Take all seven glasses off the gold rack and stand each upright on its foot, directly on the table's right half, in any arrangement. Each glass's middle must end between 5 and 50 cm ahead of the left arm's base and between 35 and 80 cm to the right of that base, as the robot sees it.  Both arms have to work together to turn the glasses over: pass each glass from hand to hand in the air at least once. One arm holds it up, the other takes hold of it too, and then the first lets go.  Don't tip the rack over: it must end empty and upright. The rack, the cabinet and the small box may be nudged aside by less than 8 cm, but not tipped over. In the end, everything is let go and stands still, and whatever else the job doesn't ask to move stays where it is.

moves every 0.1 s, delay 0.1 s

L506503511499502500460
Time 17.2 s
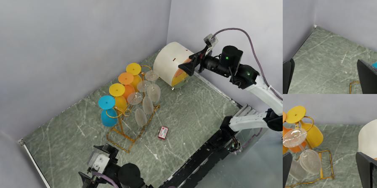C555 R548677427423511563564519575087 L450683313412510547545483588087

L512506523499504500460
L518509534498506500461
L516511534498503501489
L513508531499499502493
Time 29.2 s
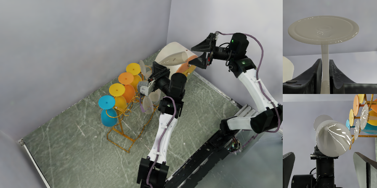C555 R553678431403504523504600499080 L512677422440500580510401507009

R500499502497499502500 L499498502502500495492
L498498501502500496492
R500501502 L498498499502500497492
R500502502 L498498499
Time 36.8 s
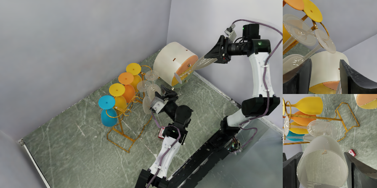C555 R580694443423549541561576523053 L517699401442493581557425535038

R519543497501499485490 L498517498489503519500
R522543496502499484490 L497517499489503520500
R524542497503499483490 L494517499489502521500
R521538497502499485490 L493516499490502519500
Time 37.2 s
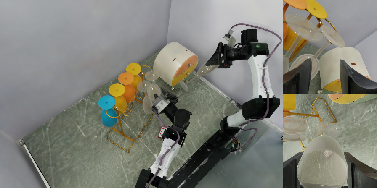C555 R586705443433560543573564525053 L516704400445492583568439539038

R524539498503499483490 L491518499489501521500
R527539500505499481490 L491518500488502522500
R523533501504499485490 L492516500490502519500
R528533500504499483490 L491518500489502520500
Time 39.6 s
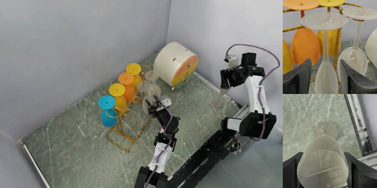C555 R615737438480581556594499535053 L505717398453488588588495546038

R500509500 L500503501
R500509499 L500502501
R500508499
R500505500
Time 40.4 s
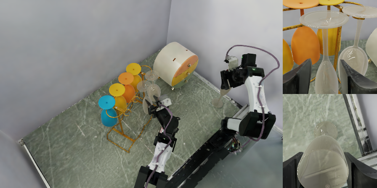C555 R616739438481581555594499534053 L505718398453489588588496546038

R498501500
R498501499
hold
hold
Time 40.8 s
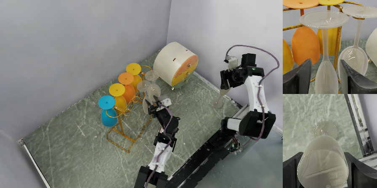C555 R616739438480581555594500534053 L505718398453489588588496546038

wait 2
R500504500 L495505508
R500509499 L492509515
R500509499 L492508517
R500507500 L494502518
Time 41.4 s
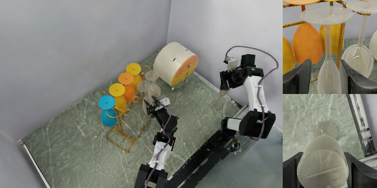C555 R615742438479582553594501534053 L502722400452491587588499548038

R500503502503500499490 L498491517505503498500
R501502503504500499490 L498485516507503497500
R501503502503500499490 L498485515507503498500
R501503502 L501486510506503498500
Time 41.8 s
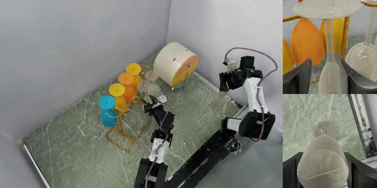C555 R615743438479581554594501535053 L500726404452492587588500548038

R501504502 L502485510506502498500
R501505501 L501484510506502497500
R501506500 L500484511506502497500
R501507500 L498486511506502498500
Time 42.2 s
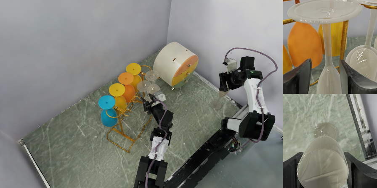C555 R615743438479580556594500535053 L499726407453492588588500547038

R502508500 L499487510505501498500
R502508500 L501487508505502498490
R502508499 L503485505505502498490
R502508499 L503485503505502498492
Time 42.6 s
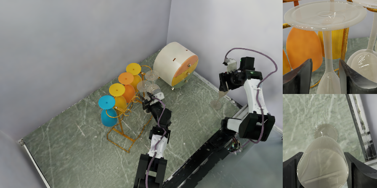C555 R615743438479580557594500535053 L498726409453492588588500547032

R502508498497501498490 L503485503505501498500
R503508498497501498490 L503485502505501498500
R503508498497501498490 L502486502505501498500
R503508497497501498490 L502491501503501499490
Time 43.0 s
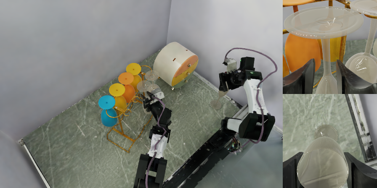C555 R615743439478579557594500535053 L498724410453490588588498547028

R503507496497501499490 L501495500502501499490
R503507496497501499490 L501496500501500499492
R503506496497501499490 L500497499
R502505496497501499490 L500497499
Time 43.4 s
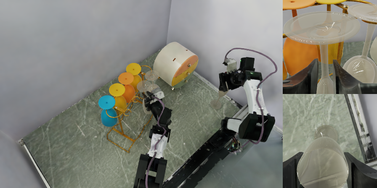C555 R615743439478578558594500535053 L499723410454489588589496546018

R502505496497501499490
R502505496497501499490
R502505496497501499490 L500499499500500500482
R502505496497501499490 L500499499500500500482
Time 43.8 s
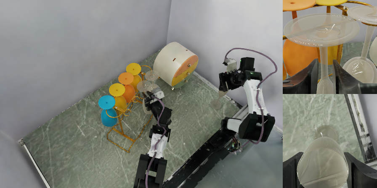C555 R615743439478578558594500535053 L499722410454489588589496546015

R502505496497501499490 L500499499500500500489
R502505496497501499490 L500499499500500500492
R502505496497501499490 L500499499500500500492
R502505496497501499490 L500500499500500500491
R502505496497501499490
R502505496497501499490
R502505496497501499490
R502505496497501499490
R502505496497501499490
R502505496497501499490
R502505496497501499490
R502505496497501499490
R502505496497501499490
R503505496497501499490
R502505496497501499490
R502505496497501499490
R502505496497501499490
R502505496497501499528 L500495498
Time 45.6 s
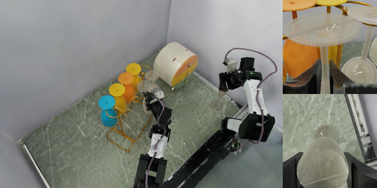C555 R615743439478578558594500535053 L499722410454489588589496546009

R502505496497501499528 L501490497
R502504496497501499525 L503488495
R501496499 L505486493
R502483495 L510489491
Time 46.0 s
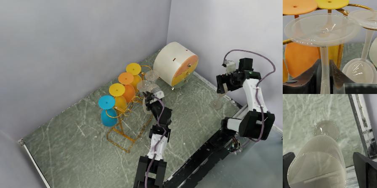C555 R616747438480582554594501534080 L499720409454489588589495546009

R504473491 L517492490
R506459486503499500500 L525492488500500499492
R507448485504499500500 L528489486501499498491
R503457486503498500500 L522489487
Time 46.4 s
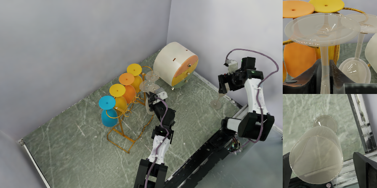C555 R618742435482582554595499533080 L504718406454489588589494545009

R493459485501497506500 L515487491503498492491
R485460485498497511500 L509485496504498487491
R483459487498498513500 L507485498505498486492
R474459492498498519500 L511479501507499481492
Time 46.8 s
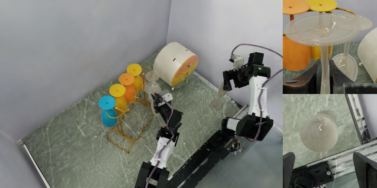C555 R619730432481582555595501532080 L509715403453490587588487546009

R465465493496499524500 L512477502509500478491
R459466495495500528500 L512476506510500475491
R456464498495500531500 L511476508511500474491
R455463498495500532500 L509477511511500473491
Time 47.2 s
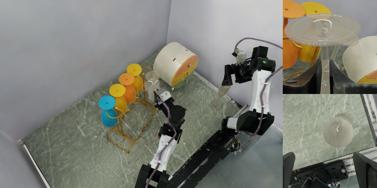C555 R613722431468579551593518532080 L512707404450492586583466545009

R454462499495500533500 L509479514512501473491
R454460499495499533500 L509482519511501473491
R454458499495499534500 L508486523511501474491
R456456499495499534500 L507492527509501475491
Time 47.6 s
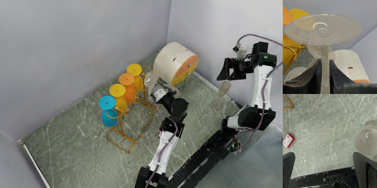C555 R603715432449572548586542529080 L516695407448492585570438536009

R458455499495498534500 L506498529508501476491
R459454499495498534500 L505500529508501476491
R460453500495497533500 L503499530508500475491
R461452502494497533500 L501498529509500475491
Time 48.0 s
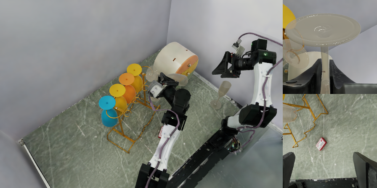C555 R593708432432559544572565524080 L520687414449493586553419526009

R462451504494496533500 L501499528509500475492
R464450505493496532500 L501502527508500475491
R465451505492496532500 L501502528508500475491
R466454504490495531500 L501503528508500476492
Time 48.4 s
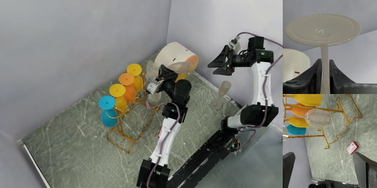C555 R583699433419543539552583518080 L521679420448495585531406514009

R468456503489495530500 L501505527508500476491
R470456501490494528500 L501510523505500482491
R474457500492494526500 L501513519502500487491
R480462498495495521500 L501516515500500493492
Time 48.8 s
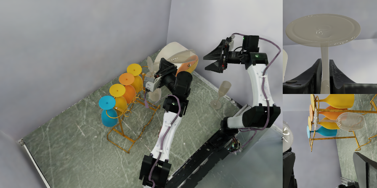C555 R573693436410526534530595506080 L522674424447498585510401504009

R485465498496495518500 L500515513498500496492
R487469497497495515500 L500514512
R489472496498495513500 L500513512
R490476495499495511500 L500513512
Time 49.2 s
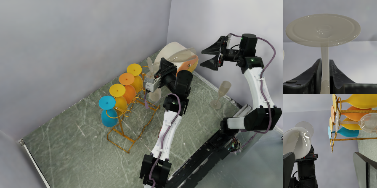C555 R568687437406514532515599499080 L522674425447500585505400503009

R491478494500495510500 L500513511
R493480493501495508500 L500510507
R493482493501495507500 L500503502
R493482493501496507500 L500496499
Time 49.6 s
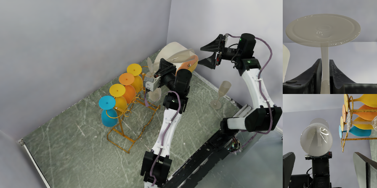C555 R566684438405508530507600495080 L522679428447502585505400506009

R495486493501496506500 L499493498
R497490493501497504500 L499494498
R499490494503498502500 L499496498
R499491493504498502500 L499498498
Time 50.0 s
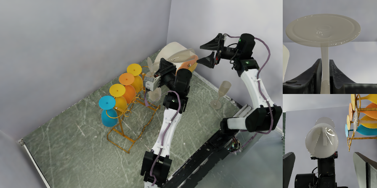C555 R564682438404505528503600493080 L522678428447502585505400506009

R499492493504498501500 L500498498
R499492493504498501500 L499498498
R499494493503498501500 L500498499
R499495494502498501500 L500498499
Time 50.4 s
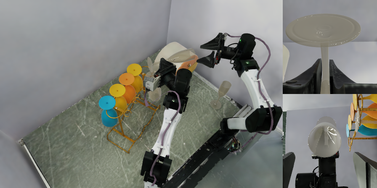C555 R564681437404503528502600494080 L522678428447502585505400506009

R500497496 L500498499
L500498499
L500498499
R500502501 L500498499
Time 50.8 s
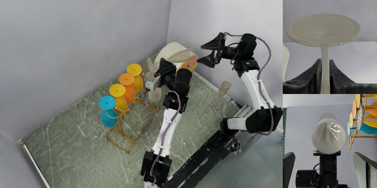C555 R564679435404502526501600497080 L522678428447502585505400506009

R500502502 L500498499
R500502502 L500498499
R500502502 L500498499
R500502502
R500502502
R500502502
R500501502
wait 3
R491502501
R481503501
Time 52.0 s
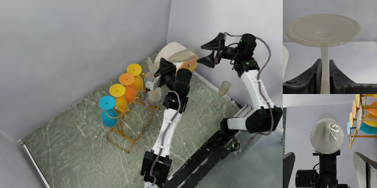C555 R564680435403502526501600496080 L522678428447502585505400505009

R473503500
R473503503
R481501507501504500500
R485500509501505500500
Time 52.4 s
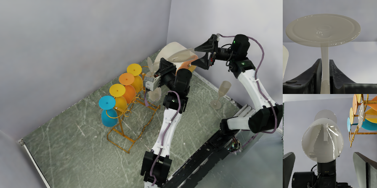C555 R556681433402503521502600495080 L522678428447502585505400505009

R487499509501505500500
R487498506502504501500
R489496505502504501500
R491495505503504501500
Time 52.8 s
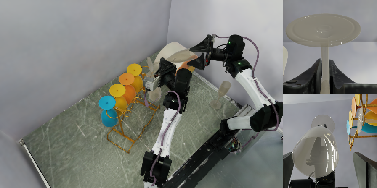C555 R551682434403504522502600494080 L522677428447502585505400505009

R491496505502504501500
R491496505502503501500
R491496505502503501500
R494495505502503501488
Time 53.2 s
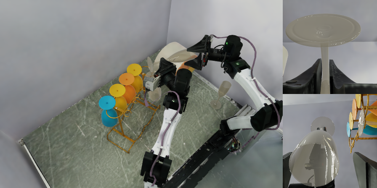C555 R548682434403504523502600494080 L522677428447502585505400505009

R497494504502503501488
R499493504503503501491
R500494503503502501500
R500494503503502501500
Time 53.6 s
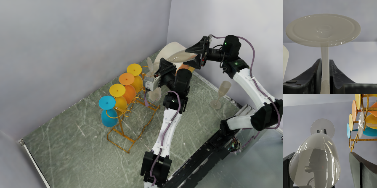C555 R547683434403504523502600494068 L522678428447502585505400505009

R500494502503502501500
R500494502502502501491
R500494501502501501491
R500494500502501501493
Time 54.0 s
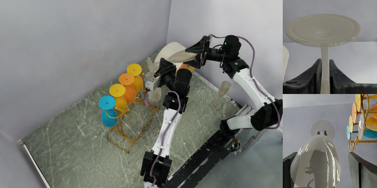C555 R547682435403503525502600495063 L522678428447502585506400506009

R500496500
R500497500
R500497499
R500497499501500500478
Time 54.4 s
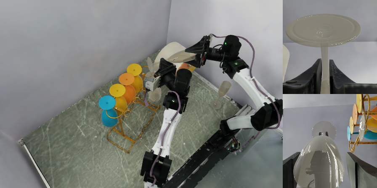C555 R547682435403503525502600495060 L522678428447502585506400506009

R500497499501500500478
R501499499500499500484
R500501499499499500486
R500501499499499500486
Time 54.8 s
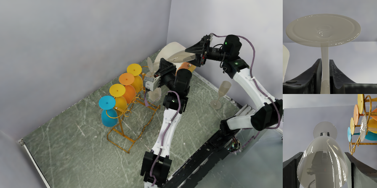C555 R547681435403502526501600496053 L522678428447502585506400506009

R500501499499499500486
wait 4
L500499500501500500530
L500499500501500500529
L500500500501500500527
L500505500
L500508500496500502500
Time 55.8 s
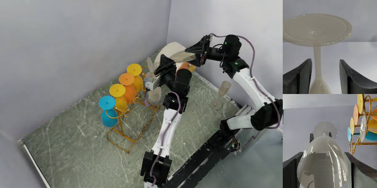C555 R547681436403502526501600496053 L522675428447499585503400501037

L500509500496500502500
L500509501496500502500
L507509491496500502500
L515507481496500502500
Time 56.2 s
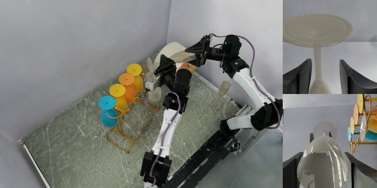C555 R547681435403502525501600496053 L522676428447500585504400502037

R510500504502501497490 L521508469496500505500
R519501508504502494490 L526504461496500507500
R519500508505502493490 L521501468498499506500
R526501512509503490490 L511502479497498510500
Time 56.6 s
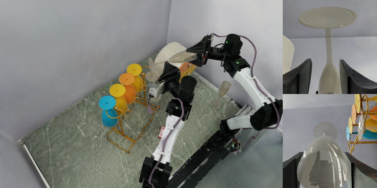C555 R550681437404505527504600496053 L527680419449502586508401507037

R531506512510502486490 L501508489495496515500
R531509512509502486490 L499514495493496516500
R533516513510501483490 L498516497491497519500
R533523509510499480490 L498514498491498521500
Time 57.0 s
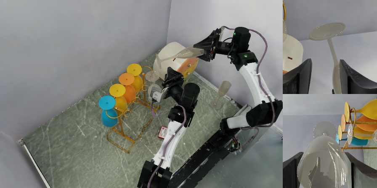C555 R560680443407512534514599504053 L528684415447500585519403512037

R524520504508497483490 L498509497493498517500
R525526504508498482490 L498509498493498518500
R522531499508496480490 L498508498492498519500
R522536500510495477490 L497513498490498523500
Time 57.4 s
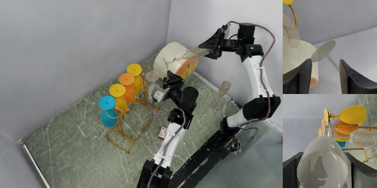C555 R568684447410525536531595511053 L527689414447498585535409520037

R522541503511496475490 L497516498488498525500
R516549500510495473490 L497515499488499526500
R512553498509495472490 L498513499488499526500
R511552499510494471490 L498513499488499526500
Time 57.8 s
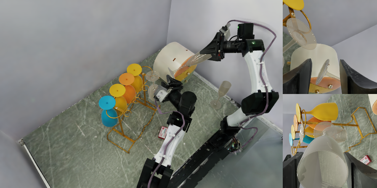C555 R574694449416540537549585520053 L525697413446497584554422531037

R510553500510494471490 L500513500488500526500
R512555502509494471490 L499515502488500527500
R515556504507495471490 L499517504487500527500
R519552506508495471490 L498519507487500528500
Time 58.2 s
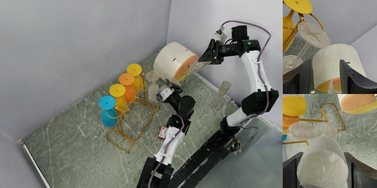C555 R576706450427557537567567531053 L522703411446494584569440540037

R521548508510495471490 L498522509487501528500
R524547510510495471490 L496526512486501528500
R526545513511495471490 L494531514485500528500
R528541516513494472490 L493533516485500528500
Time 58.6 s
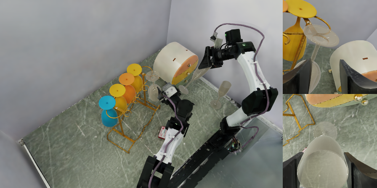C555 R580718451441571539580546537053 L519707410448491585581463546037

R530538518514494472490 L494534516486500528500
R528536518513494474490 L496529514488500523500
R525531516512495478490 L498522512492501518500
R520525514511495481490 L500516511494501513500
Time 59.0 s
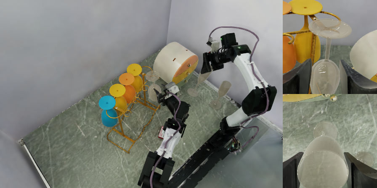C555 R587728455457580542587523544053 L515714412449490585586487550037

R517519512510496485490 L500513510496501509500
R513515509509497488490 L501514510497501506500
R510512507508497491490 L502515510497501505500
R508510504507498493490 L502515509497501504500
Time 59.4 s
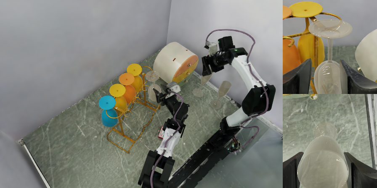C555 R591735458466582545587510548053 L514714412450488586587494550037

R506508503506498494490 L502515509497501503500
R506508503506498495490 L502516509497501503500
R505508503505498495490 L502515508497501502500
R505508502504498495490 L502509505
